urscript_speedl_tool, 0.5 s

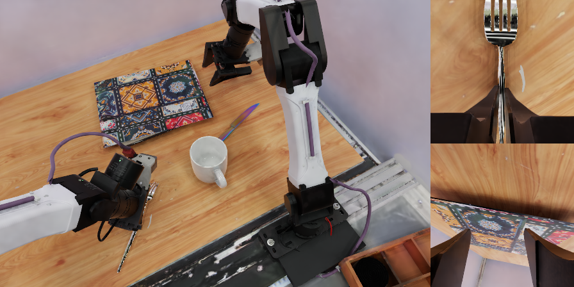R -35 650 686, -29 95 13, 31 22 -93, 64. L -204 703 271, 11 92 38, 96 0 -27, 7. Camera 721, -3 83 56, 100 4 0

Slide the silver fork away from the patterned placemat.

speedl(in_tool([0.004, 0.003, 0.014, -0.03, -0.01, 0.01]), a=5) # right
rq_move(65) # right
speedl(in_tool([0.001, 0.002, 0.002, -0.01, 0.01, 0.00]), a=5) # left
rq_move(255) # left
